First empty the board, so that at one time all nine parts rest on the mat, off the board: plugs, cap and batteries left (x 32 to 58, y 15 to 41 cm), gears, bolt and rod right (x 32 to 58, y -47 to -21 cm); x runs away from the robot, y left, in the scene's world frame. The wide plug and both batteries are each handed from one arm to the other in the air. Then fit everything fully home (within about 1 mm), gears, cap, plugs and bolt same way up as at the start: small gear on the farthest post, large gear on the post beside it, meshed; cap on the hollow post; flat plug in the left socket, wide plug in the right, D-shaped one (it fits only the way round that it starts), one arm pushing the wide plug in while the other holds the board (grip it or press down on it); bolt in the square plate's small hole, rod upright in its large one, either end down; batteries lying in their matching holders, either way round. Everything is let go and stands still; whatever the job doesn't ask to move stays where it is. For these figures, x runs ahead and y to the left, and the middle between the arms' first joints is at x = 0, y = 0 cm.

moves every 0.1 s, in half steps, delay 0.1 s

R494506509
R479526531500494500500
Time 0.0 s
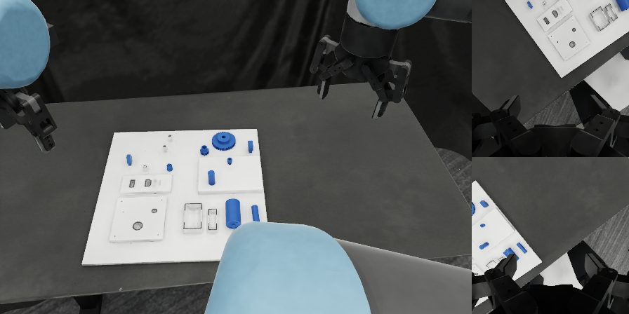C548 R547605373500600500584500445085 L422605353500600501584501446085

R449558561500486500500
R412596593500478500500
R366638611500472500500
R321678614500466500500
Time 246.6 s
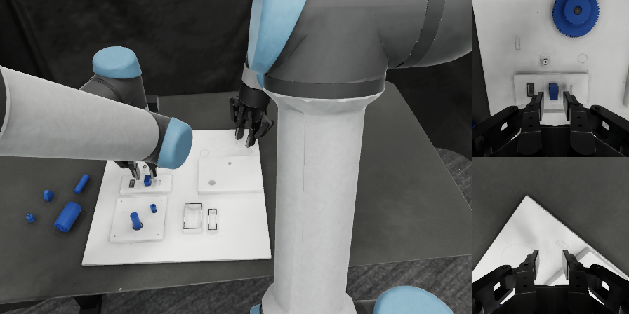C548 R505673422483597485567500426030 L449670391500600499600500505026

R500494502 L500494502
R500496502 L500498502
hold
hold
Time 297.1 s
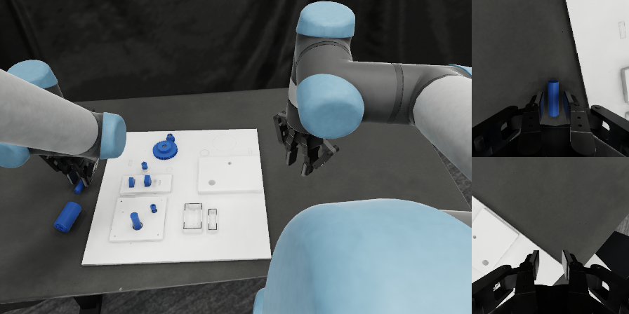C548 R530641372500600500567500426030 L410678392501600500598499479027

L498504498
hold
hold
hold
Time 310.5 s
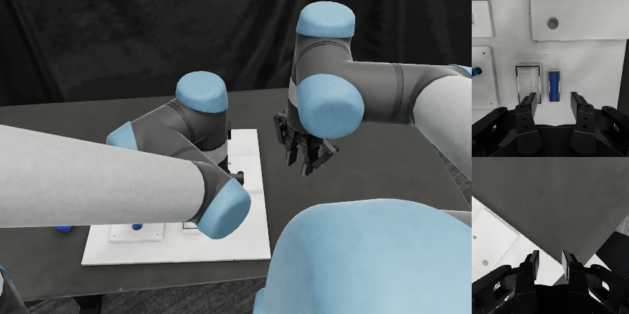C548 R530641372500600500567500426030 L488665365500600499600500504044

L503492505
L504492503
L504494503
L502496500
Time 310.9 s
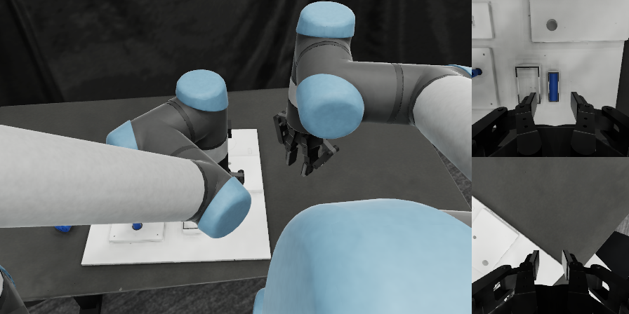C548 R530641372500600500567500426030 L488664365500600500600500504044

hold
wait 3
L493502503
L472502510500502500500
L441502523500506500500
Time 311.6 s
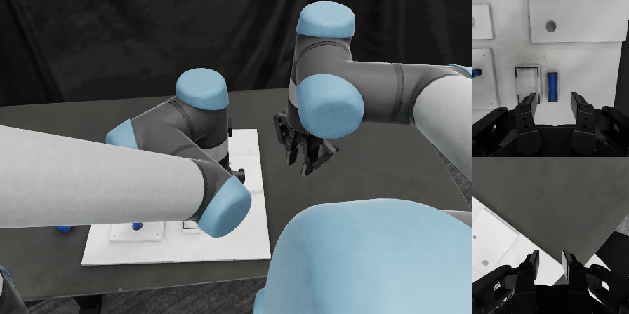C548 R530641372500600500567500426030 L488664366501600500600499504044

L403502535500508500500
L363502542500512500500
L328502544498516500500
L299504540498518500500
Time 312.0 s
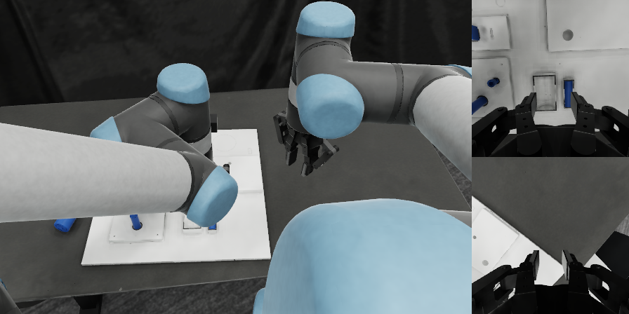C548 R530641372500600500567500426030 L478664370501600500600499501044

L276504530498520500500
L260504517500522502500
L255504500500522502500
L259506484500522502500
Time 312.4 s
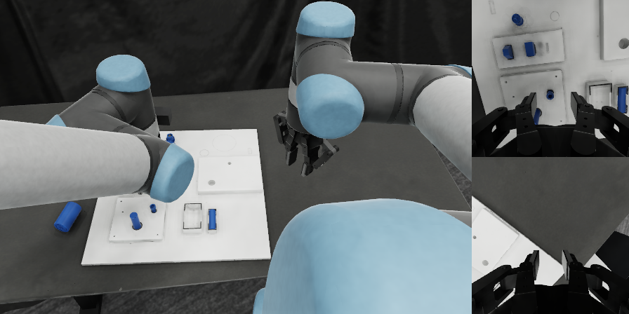C548 R530641372500600500567500426030 L453664374501600500600499493044

L270506470500522500500
L292506459498520500500
L317506453498518500500
L351504455498514500500
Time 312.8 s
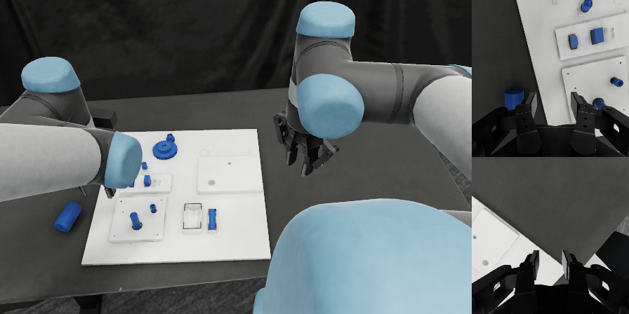C548 R530641372500600500567500426030 L426664372500600500599500484044

L391504462500512500500
L430504470500508500500
L461504479
L480504487
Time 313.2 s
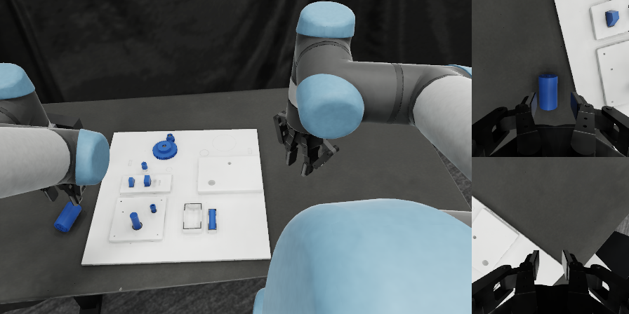C548 R530641372500600500567500426030 L411664368500600500598500478044

L489504492
L493504493
L495504495
L497504495
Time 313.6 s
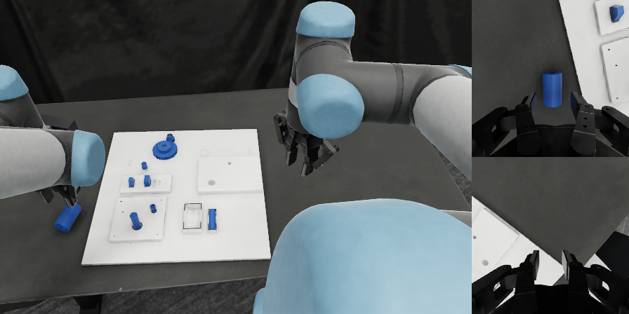C548 R530641372500600500567500426030 L410664368500600500597500478044

L499502496
L498502498
hold
hold
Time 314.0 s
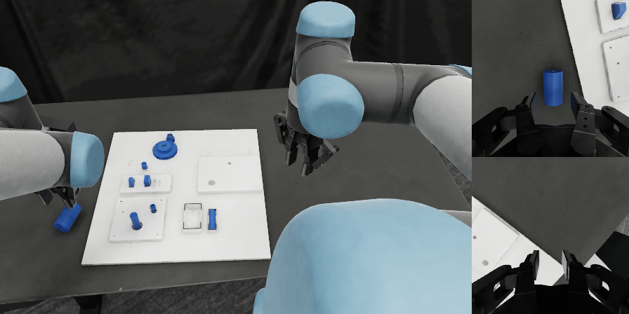C548 R530641372500600500567500426030 L409664367500600500597500478044

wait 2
L502526502
L502574502
L502598500
L502586500
L500562498
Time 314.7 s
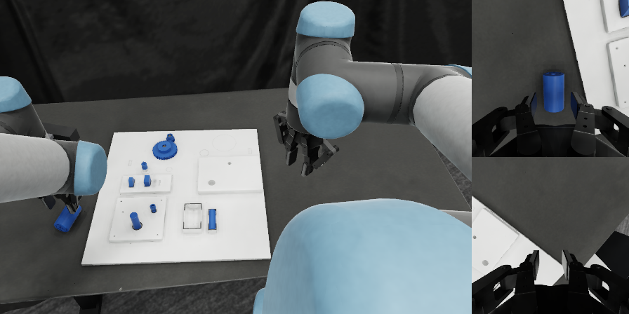C548 R530641372500600500567500426030 L409671367500600500597500478044

L500536498
L500520498
L500510498
L502506498
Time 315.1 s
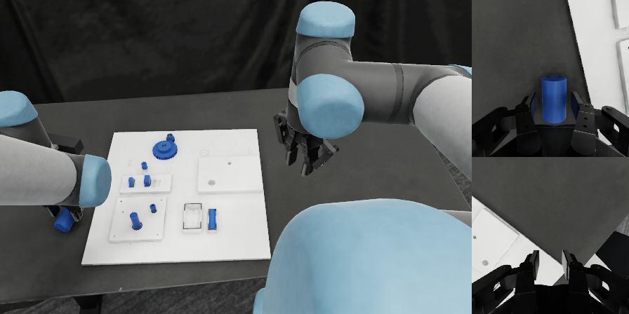C548 R530641372500600500567500426030 L409676367500600500597500478044

L502504498
hold
hold
hold
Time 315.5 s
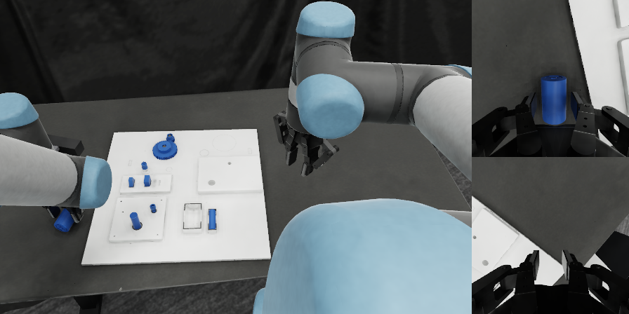C548 R530641372500600500567500426030 L409677367500600500597500478044

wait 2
L500500500500498500490
L500500500500498500490
L500500500500498500460
L500500500500500500460
L500500500500500500465
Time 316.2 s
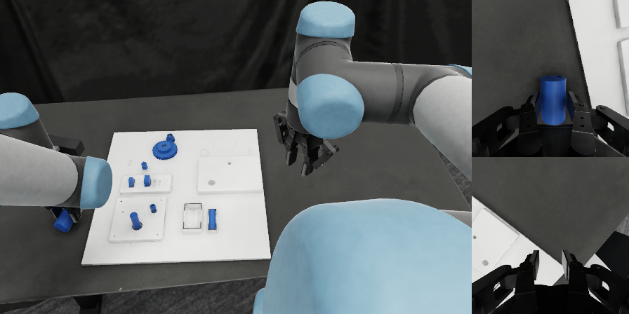C548 R530641372500600500567500426030 L410677367500600500598500478034

L500500500500500500466
L498496498500500500470
L500496500500500500470
L500496500500500500470
hold
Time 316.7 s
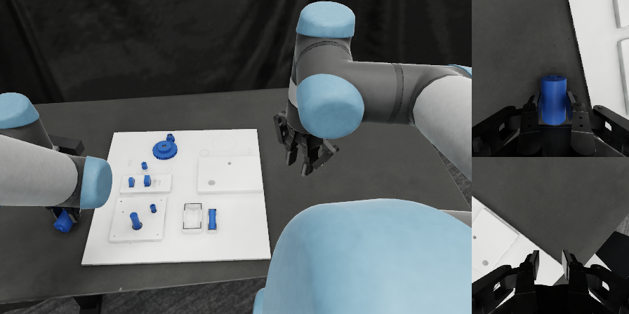C548 R530641372500600500567500426030 L409677367500600500598500479031

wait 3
L500486502
L500474502
L500464502
L500456502
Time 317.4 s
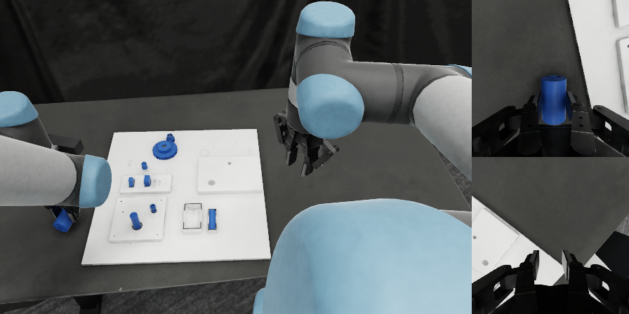C548 R530641372500600500567500426030 L409675366500600500598500479031

L500452502
L500462502
L500462502
L499460504
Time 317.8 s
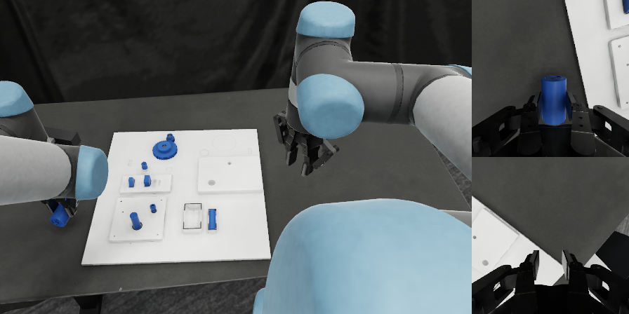C548 R530641372500600500567500426030 L409670366500600500598500479031

L499456504
L499454504
L500452502
L500462502
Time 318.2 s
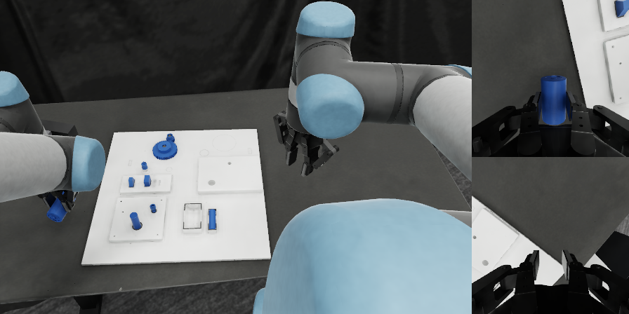C548 R530641372500600500567500426030 L409666366500600500598500479031

L500474502
L500484502
L499492504
L499494504
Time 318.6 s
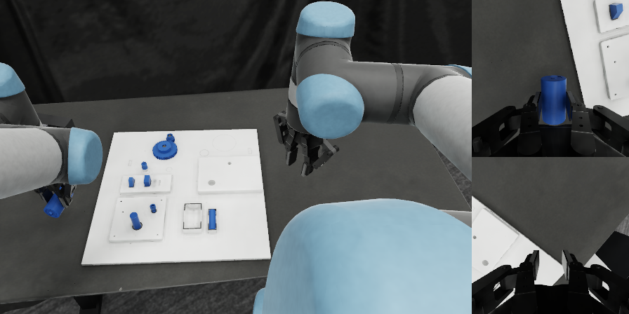C548 R530641372500600500567500426030 L409662366500600500598500479031

L499496504
hold
hold
hold
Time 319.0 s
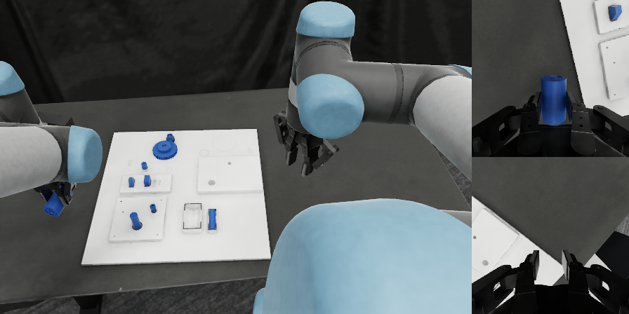C548 R530641372500600500567500426030 L409661367500600500598500478031

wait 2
L506502501
L523502506500496500490
L552500515500494500490
L589500525500490500490
L625500531500486500490
L657500530500482500490
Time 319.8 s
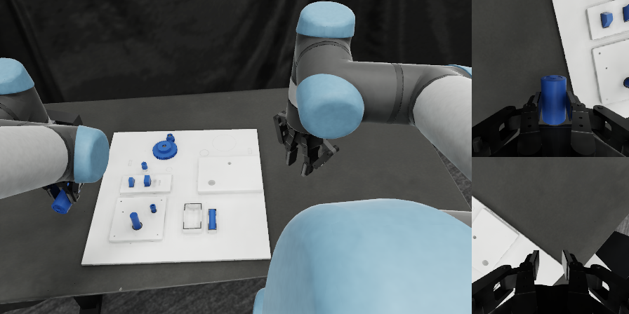C548 R530641372500600500567500426030 L415661369500600500598500481031

L684500527498480500490
L704500518498478500490
L716500506498476500490
L720500492498476500490
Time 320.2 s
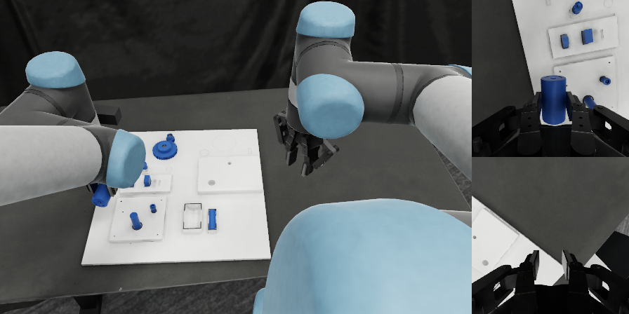C548 R530641372500600500567500426030 L435661372501600500599499489031

L714500479500476500490
L702500467500478500490
L679500461500482500490
L648500462500484502490
